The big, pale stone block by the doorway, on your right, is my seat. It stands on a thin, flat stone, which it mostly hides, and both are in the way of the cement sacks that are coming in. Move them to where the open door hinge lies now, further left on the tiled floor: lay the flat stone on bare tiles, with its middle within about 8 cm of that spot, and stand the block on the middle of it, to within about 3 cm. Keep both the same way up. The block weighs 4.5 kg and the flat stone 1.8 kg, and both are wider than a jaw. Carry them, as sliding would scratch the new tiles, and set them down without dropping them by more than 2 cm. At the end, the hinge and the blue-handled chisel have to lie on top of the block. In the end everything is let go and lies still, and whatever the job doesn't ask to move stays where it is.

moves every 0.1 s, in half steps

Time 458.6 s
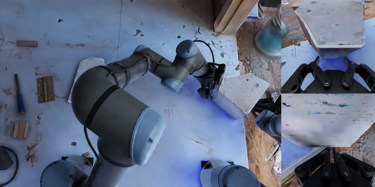C573 R625748313443567548565500576011 L587740327556579474457500410087

R496500500 L502504499
R494500502
R495500503 L503500498
R497502502
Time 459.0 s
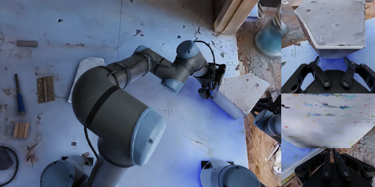C573 R625748314443567548565500576011 L587740327556579474458500409087

R497500502
R497500502
hold
R498498501
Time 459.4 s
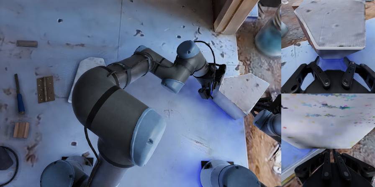C573 R624748314443567548565501576011 L587740327555579474458500409087

R499498498
R499496498
R500496500
R500496500
R500496500
